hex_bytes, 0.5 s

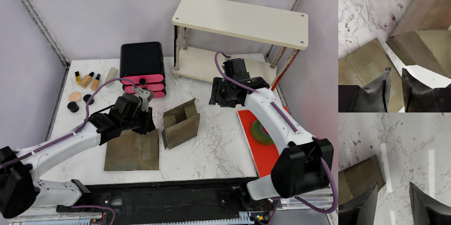R 172 689 448, -15 83 53, 98 21 -6, 43. L -88 723 364, 51 70 49, 84 -29 -46, 16. Camera 858, -2 86 51, 100 2 0

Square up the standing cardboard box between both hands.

92662DAAE721373B95A6A635ADD7D4A409E2962AA6
